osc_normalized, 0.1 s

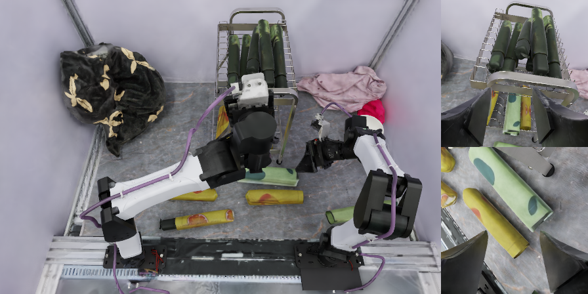R 273 -252 115, 25 72 -64, 52 -66 -54, 65. L 287 -45 444, 100 5 -1, 5 -99 15, 51. Camera -158 12 962, 51 2 -86, 0 -100 -2

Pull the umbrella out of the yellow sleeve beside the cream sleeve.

[-0.064, 0.047, -0.009, 0.010, -0.057, 0.034, -0.48, -0.014, 0.050, -0.033, -0.043, 0.039, 0.029, -0.18]
